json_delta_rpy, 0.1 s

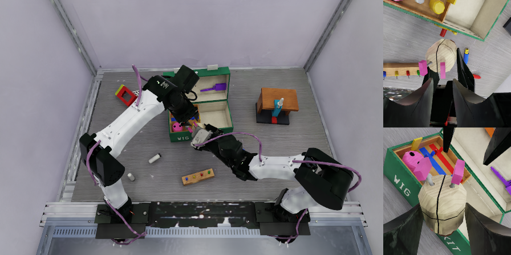R 286 -4 153, 75 63 -19, 62 -57 54, 51. L 286 33 233, 32 -20 -93, 49 -80 34, 24. Camera -159 17 955, 50 2 -87, 0 -100 -2

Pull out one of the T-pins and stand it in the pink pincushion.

{"right": {"grip": 0.12}, "left": {"position": {"x": 0.0, "y": -0.7, "z": -1.1}, "grip": 0.27}}
